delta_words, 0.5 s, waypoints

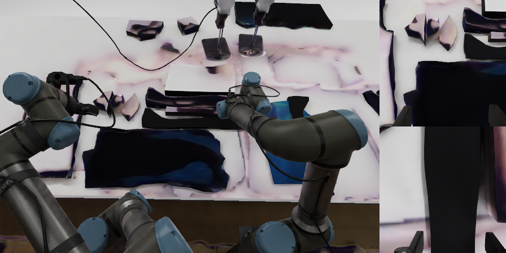R 274 1035 726, 0 100 0, 8 0 100, 73. L -380 676 504, 3 89 45, 100 -2 -3, 88. Camera 1083, 0 83 55, 100 0 0

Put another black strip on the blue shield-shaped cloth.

R left 1 down 35 near 1 tipaway 0 close 1
